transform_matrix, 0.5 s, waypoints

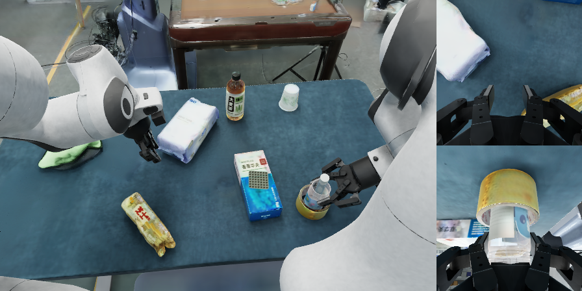R 297 -334 88, -1 77 -64, -100 -1 0, 53. L 417 116 171, 3 -21 -98, -98 -20 1, 40. Camera -77 -28 799, 62 -4 -78, -8 -100 -1
right matrix: 0.009 -1.000 -0.012 0.297 -0.639 -0.015 0.769 -0.334 -0.769 0.001 -0.639 0.088; gripper: 0.053
left matrix: 0.197 -0.980 0.028 0.417 -0.958 -0.198 -0.208 0.116 0.210 0.014 -0.978 0.171; gripper: 0.040

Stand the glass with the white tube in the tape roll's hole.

right matrix: 0.009 -1.000 -0.009 0.299 -0.639 -0.013 0.769 -0.333 -0.769 -0.001 -0.639 0.085; gripper: 0.020
left matrix: 0.197 -0.980 0.029 0.418 -0.958 -0.198 -0.209 0.116 0.211 0.014 -0.977 0.171
